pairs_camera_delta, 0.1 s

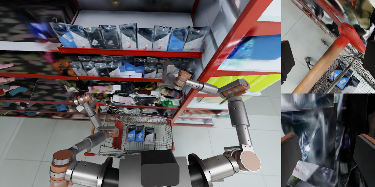R 170 -200 947, -14 -56 81, 1 -82 -57, 54. L -418 106 1091, -4 20 98, 76 -64 16, 72. Camera 1538, 0 -48 -88

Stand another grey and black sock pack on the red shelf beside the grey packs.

R: position x=+0 y=+2 z=-2 rotation rx=+0.1 ry=-0.1 rz=+0.0 grip=-1 | L: position x=+0 y=+0 z=+0 rotation rx=+0.0 ry=-0.1 rz=+0.0
